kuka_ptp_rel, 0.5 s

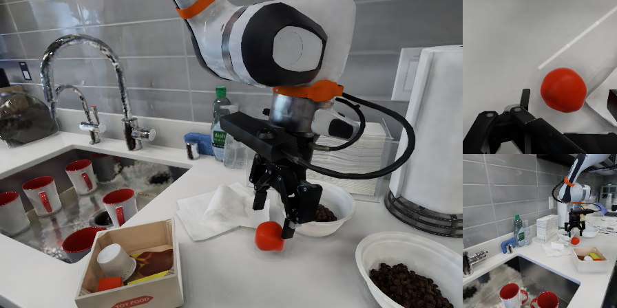R joints -17 15 -13 -132 7 133 0, 404 -227 62, -20 15 -97, 59 81 0, 79. Camera 63 -337 358, 80 43 -42, 45 -89 -5

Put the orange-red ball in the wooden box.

PTP_REL {A1 -0.41, A2 3.84, A3 0.69, A4 -0.37, A5 1.54, A6 4.11, A7 -1.12}
GRIP(78.2)
